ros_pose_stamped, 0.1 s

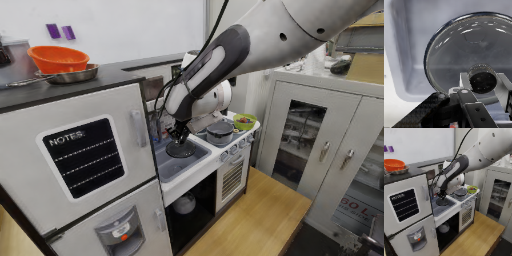R 776 43 147, 31 3 -95, -3 100 2, 30. Camera 300 385 530, 67 -56 -49, -66 -75 -4
pose: {position: {x: 0.7763, y: 0.0428, z: 0.1475}, orientation: {x: -0.016, y: 0.987, z: 0.010, w: 0.158}}
gripper: {position: 0.0303}

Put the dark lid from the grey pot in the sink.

pose: {position: {x: 0.7828, y: 0.0437, z: 0.1476}, orientation: {x: -0.009, y: 0.989, z: 0.000, w: 0.150}}
gripper: {position: 0.0000}
